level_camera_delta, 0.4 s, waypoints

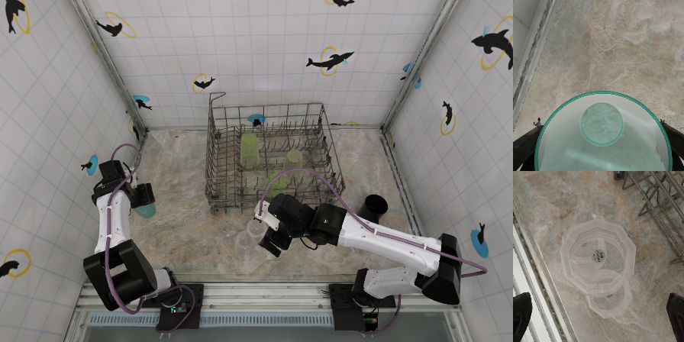R 23 767 319, -50 82 28, 45 -3 89, 95. L -418 816 458, -14 89 43, 94 -1 33, 76. Camera 971, -1 82 57, 100 2 0

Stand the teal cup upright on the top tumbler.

R613459533495539499501 L640436427496563500495
